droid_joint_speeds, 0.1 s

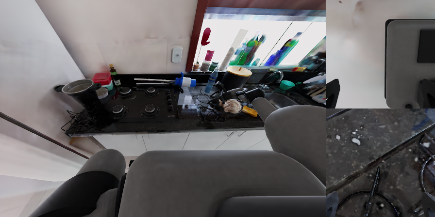R joints -9 51 6 -101 13 27 -69, 577 -302 93, 40 63 -66, 84 -54 0, 88. L joints 48 31 4 -107 14 42 0, 164 265 -324, 18 1 -98, 0 -100 -1, 89. Torso joints 696. Base. Camera 60 61 527, 70 -2 -72, -1 -100 2

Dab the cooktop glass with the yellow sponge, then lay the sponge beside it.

[0.00, 0.00, 0.00, 0.00, 0.00, 0.00, 0.00, 0.00, 0.00, 0.00, 0.00, 0.00, 0.00, 0.00, 0.00, 0.01, 0.000, -0.007, -0.039, -0.11]
